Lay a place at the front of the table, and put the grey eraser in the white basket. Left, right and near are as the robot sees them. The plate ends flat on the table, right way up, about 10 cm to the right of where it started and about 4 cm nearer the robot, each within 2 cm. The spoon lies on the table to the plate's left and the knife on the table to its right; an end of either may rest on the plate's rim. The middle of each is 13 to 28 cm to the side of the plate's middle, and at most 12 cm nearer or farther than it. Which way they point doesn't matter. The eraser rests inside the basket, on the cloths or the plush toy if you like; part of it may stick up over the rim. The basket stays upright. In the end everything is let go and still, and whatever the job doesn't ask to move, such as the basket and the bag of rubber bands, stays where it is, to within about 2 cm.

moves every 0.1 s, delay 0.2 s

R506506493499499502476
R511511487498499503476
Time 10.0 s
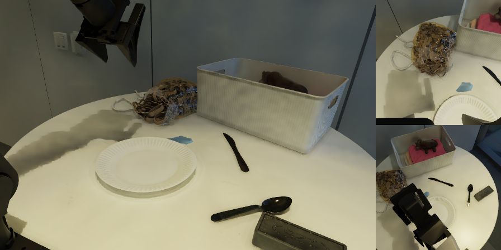C525 R461534398529567568592501460074

R525521473494503510489
R532533463489506517510
R538544454484511524500
R537552450479512529500
R535551451479513530500
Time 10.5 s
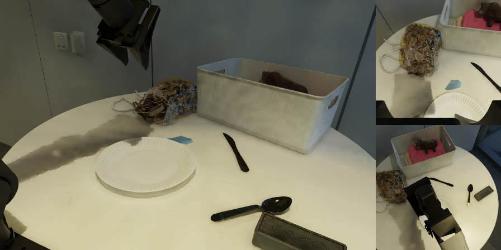C525 R474535390532569565587506451050

R533546450480515530500
R532544450480516528500
R532543449479518528500
R532543449479519527500
R532542447477521525500
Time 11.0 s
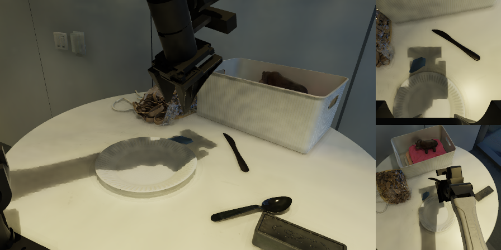C525 R496551371522589540567516427049

R533541445476523523500
R533540444475524522500
R530537448478522519500
R527535452480519517500
R516529461485513514500
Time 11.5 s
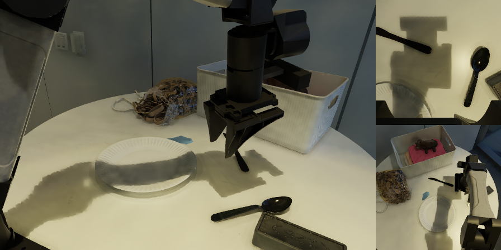C525 R516564354509598516541511409049

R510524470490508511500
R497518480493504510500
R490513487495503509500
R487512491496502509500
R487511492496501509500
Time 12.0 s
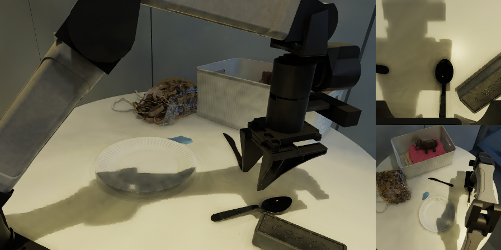C525 R528571343505600504528503404049

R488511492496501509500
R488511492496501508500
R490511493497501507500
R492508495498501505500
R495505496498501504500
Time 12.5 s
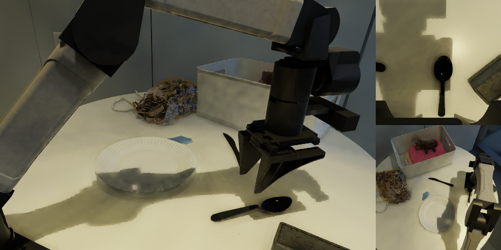C525 R526572342501600503528502404049

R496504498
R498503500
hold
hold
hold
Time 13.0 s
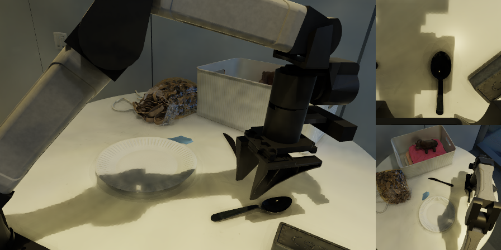C525 R524574341497600500527501404049

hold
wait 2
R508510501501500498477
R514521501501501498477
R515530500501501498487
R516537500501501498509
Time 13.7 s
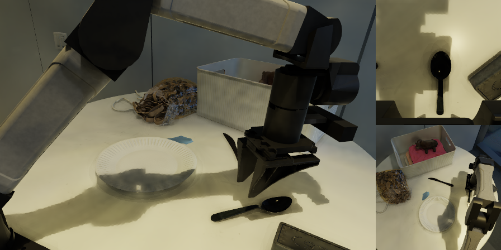C525 R524575341496600500526501404029

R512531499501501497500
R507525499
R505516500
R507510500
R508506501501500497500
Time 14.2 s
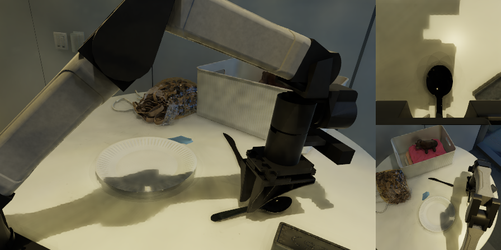C525 R526584341495600500526501403025

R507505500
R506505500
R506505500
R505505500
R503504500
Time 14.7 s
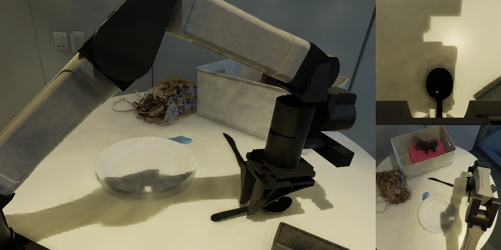C525 R526585341496600500526501403025

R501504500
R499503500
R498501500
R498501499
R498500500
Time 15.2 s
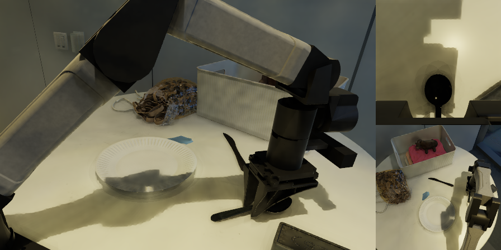C525 R528586341498600501525501403025

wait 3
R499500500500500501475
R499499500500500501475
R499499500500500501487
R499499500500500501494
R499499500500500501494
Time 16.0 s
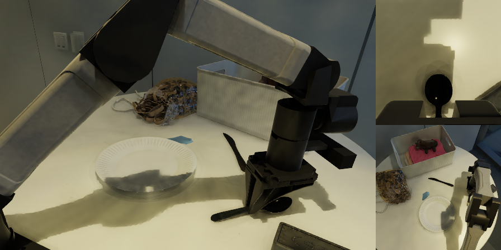C525 R528587341498600501525501403007

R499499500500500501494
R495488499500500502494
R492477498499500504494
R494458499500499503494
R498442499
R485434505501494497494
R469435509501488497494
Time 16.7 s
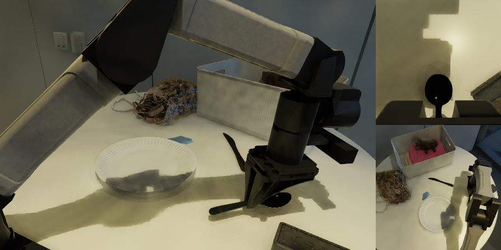C525 R527581341495600500525501403007

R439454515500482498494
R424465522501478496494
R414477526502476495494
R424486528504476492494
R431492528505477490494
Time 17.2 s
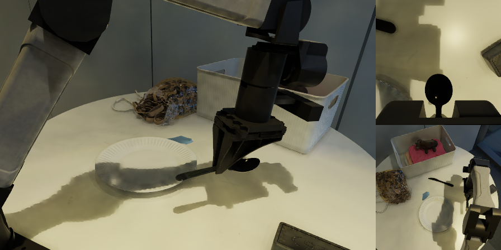C525 R507566344490599498540502408007

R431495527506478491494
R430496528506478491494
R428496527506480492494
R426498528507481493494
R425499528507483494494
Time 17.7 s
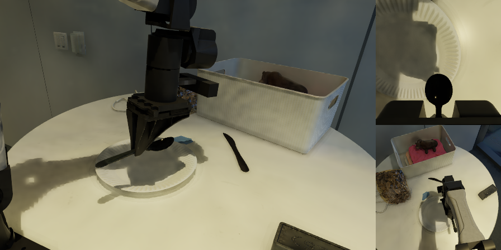C525 R472565352491599494569502427007

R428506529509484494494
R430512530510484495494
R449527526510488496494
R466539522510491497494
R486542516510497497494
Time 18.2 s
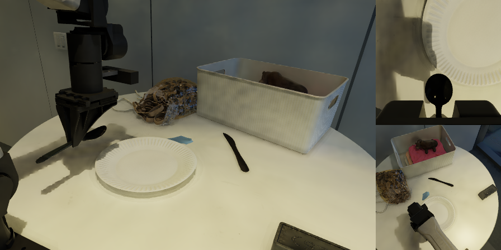C525 R441568360496600493589500455007

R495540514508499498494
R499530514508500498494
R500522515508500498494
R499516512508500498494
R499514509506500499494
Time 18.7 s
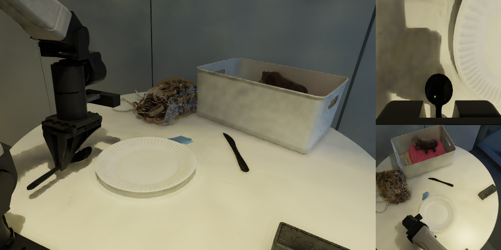C525 R435582361497600493592500460007

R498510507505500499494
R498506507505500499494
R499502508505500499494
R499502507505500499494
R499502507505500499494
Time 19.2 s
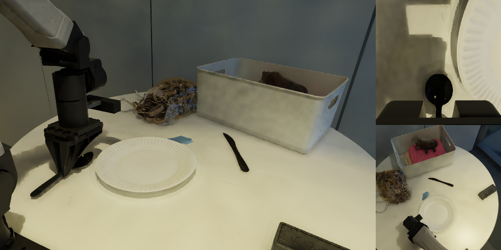C525 R435586362497600494592500461007

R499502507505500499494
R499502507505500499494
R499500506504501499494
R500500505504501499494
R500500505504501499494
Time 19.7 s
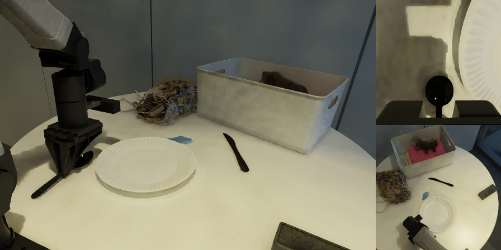C525 R435586362498600495592500461007

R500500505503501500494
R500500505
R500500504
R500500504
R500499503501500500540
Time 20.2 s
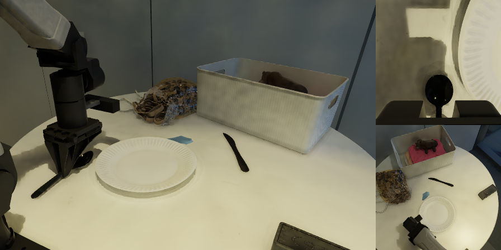C525 R435586362498600497592500460007

R500498501500500500540
R499486498499500501540
R498474491495501501540
R498456503495509501522
R500441518496516501512
R502449531497530500500
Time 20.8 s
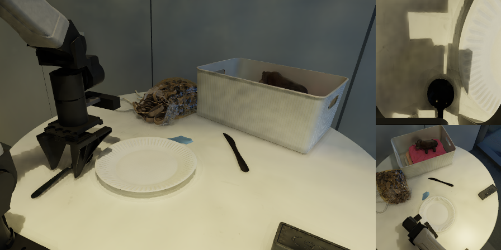C525 R435585365499600500591501459069

R502466531494541500500
R500487523489548502500
R502495520487552503500
R505494523490554502500
R507492527492555500500
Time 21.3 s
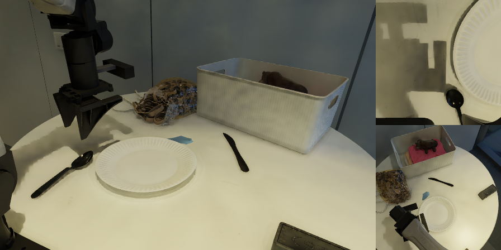C525 R436571383501600507569504428074

R508492529492555500500
R508493529492555500500
R509494529492556500500
R510495528492556500500
R513499527493555499500
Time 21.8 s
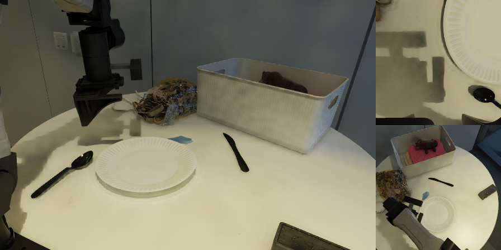C525 R437570400503600506511506401074

R515504526494553499500
R519512505494548499500
R521518486494543500500
R520522471492531500500
R520520464492521500500
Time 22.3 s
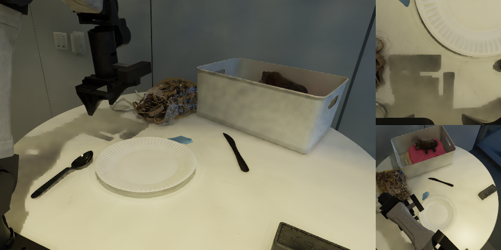C525 R442571414506600505451507413074

R517505477496512498500
R512495488499506497500
R508492495500503498500
R506493493
R505495491
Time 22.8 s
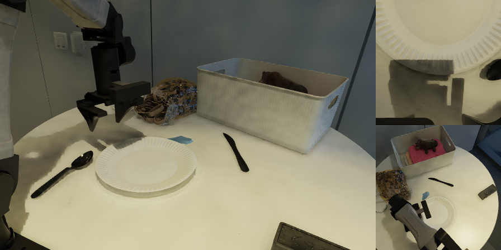C525 R446578406506600498433502426074

R505495490497501499500
R504495490497501499500
R503497490496500499500
R500498490496500500500
R499500493497500501500
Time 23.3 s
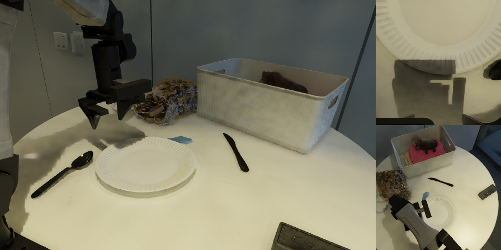C525 R447577407507600500432505427074

R499500496
hold
hold
hold
hold
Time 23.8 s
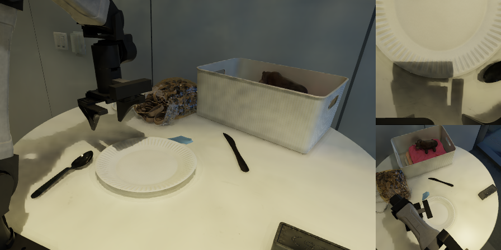C525 R447577404507600496432502427074

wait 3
R504507499501499500500
R510514496502498499500
R515524490
R519530488502498499500
R523525486503497499500
R527517486504497499500
R529508484504496498500
R530502483505496498500
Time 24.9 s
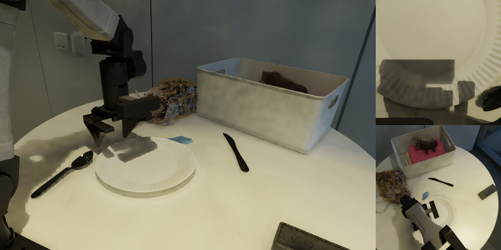C525 R453586396505600493431498428074

R529501481504496498500
R528502479503496499500
R528503478502496499500
R527504478502495499500
R524503481503496499500
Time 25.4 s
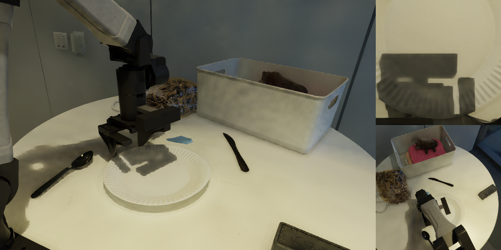C525 R464586386505600494430499428074

R521503484503496498500
R516503490502497498500
R512503494502497498500
R507504499502497499500
R505504501502498499500
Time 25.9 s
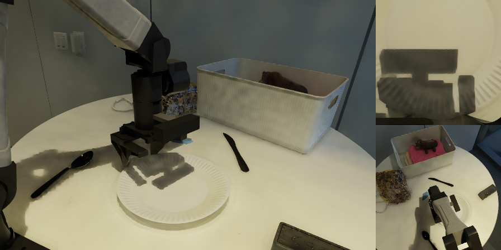C525 R473586377505600495430500428074

R503504503502498499500
R503504504
R503504504
R503504504
R502504503
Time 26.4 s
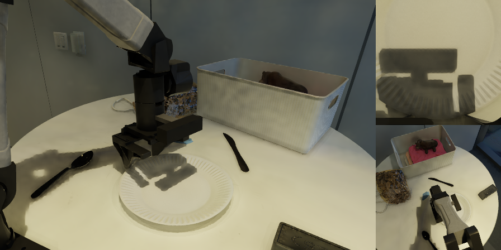C525 R474586376505600495431500427074

R501503502
R501503501
hold
hold
R499502499
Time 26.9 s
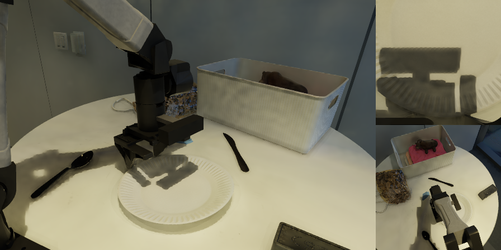C525 R475586377507600497432502427074

R498502499
R498502499
R498502499
R499501499
R499501499
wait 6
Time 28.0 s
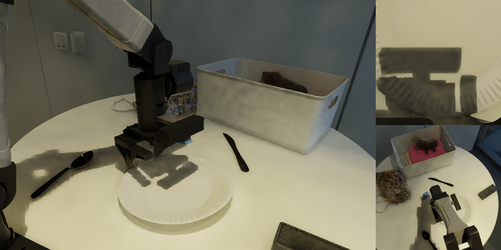C525 R475586377507600497432502427074

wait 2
R503494499501502498500
R508488498503503497500
R514478494505506494500
R519468490507508492500
R506454497504506489500
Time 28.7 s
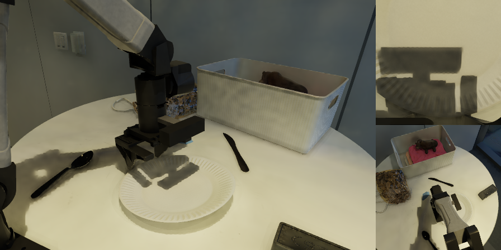C525 R476586376507600497431502428074

R489446503499502488500
R500446493490496480500
R523445481483493471500
R552457462479494464500
R567468450476494460500
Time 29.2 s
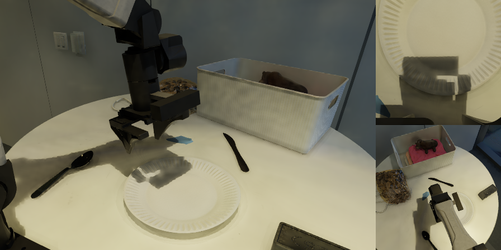C525 R476573376519598497432511428074

R572476445474494460500
R576479445473494459500
R576480447472494459500
R578477450473494459500
R574473455475495460500
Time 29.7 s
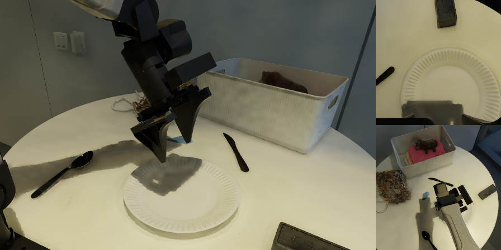C525 R497568357554580474443512419074

R570469460477496461500
R563467467480497463500
R557468471483498466500
R550475474485500471500
R543483475487500476500
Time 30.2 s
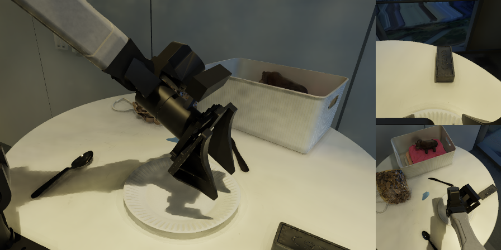C525 R518570337579546459453502412074

R534487477491501483500
R529488478495502487500
R521485488498501490500
R513486497500499492500
R508487505501498494500
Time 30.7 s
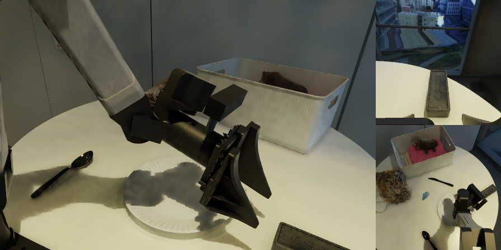C525 R531571325584526452452495413074

R506488505502498495500
R505491505502498496500
R505491505501499496500
R504492503501499496500
R503493503501499497500
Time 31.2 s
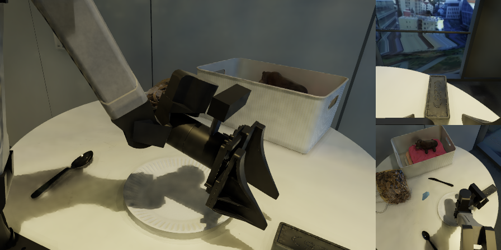C525 R533570324585523452452496412074

R502495502
R501497502
R500498501
R500498501
hold
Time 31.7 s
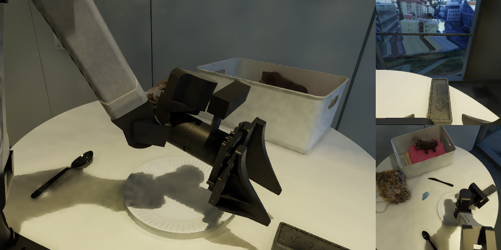C525 R534568325586521453452498412074

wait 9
R507504497501500499500
R514510494501500498500
R521521490
R525533486500501500500
R523534488
R520526492500500499500
R516517496500500498500
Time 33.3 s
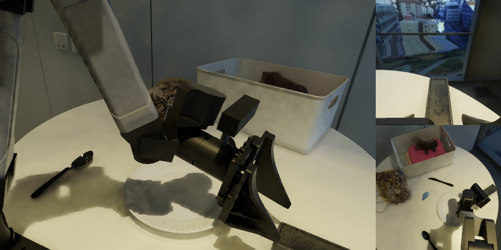C525 R538575321585522452452498413074

R514513498
R510510498
R507509498
R505507498
R504508498
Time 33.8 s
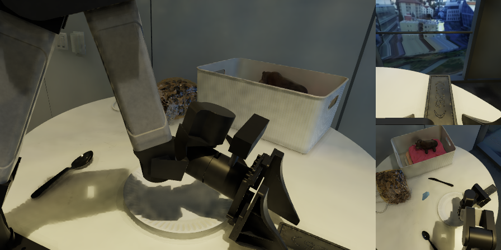C525 R541580320586521453452499412074

R504509498
R504509497
R502508497
R501505498
hold
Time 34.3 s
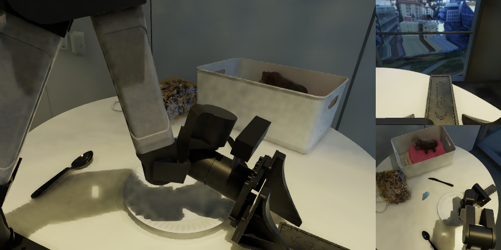C525 R542581320586521452452499413074

hold
hold
hold
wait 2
R500500500500500501464
R500500500500500501464
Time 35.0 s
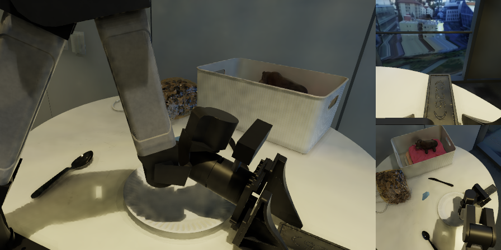C525 R543582319585521452451499413074

R500500500500500501478
R499501500500500501493
R499501500500500501493
R499501500500500501493
R496494499499500504490
